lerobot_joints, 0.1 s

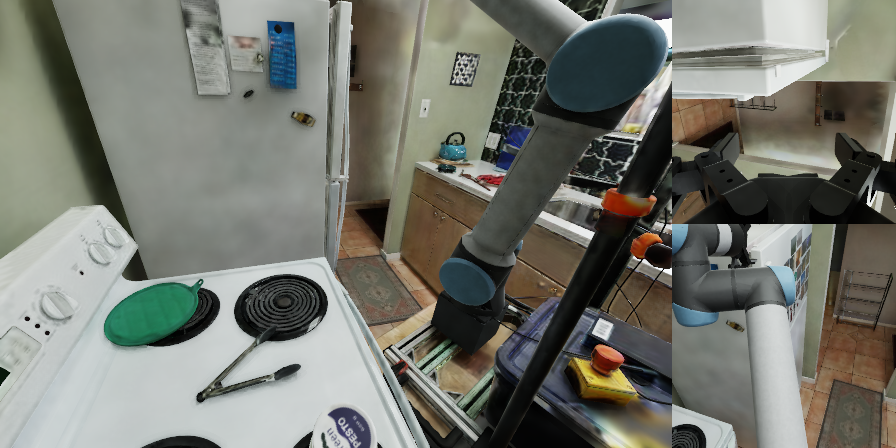R joints -169 -100 67 -126 -121 -78, 477 99 817, 88 -35 -31, 28 -12 95, 85. Camera -249 710 531, 72 -54 -45, -57 -82 6
{"j1.pos": -169.3, "j2.pos": -100.0, "j3.pos": 66.5, "j4.pos": -125.6, "j5.pos": -120.6, "j6.pos": -78.4, "grip.pos": 100}

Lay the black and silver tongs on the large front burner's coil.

{"j1.pos": -168.7, "j2.pos": -99.6, "j3.pos": 66.8, "j4.pos": -125.5, "j5.pos": -120.1, "j6.pos": -79.9, "grip.pos": 100}
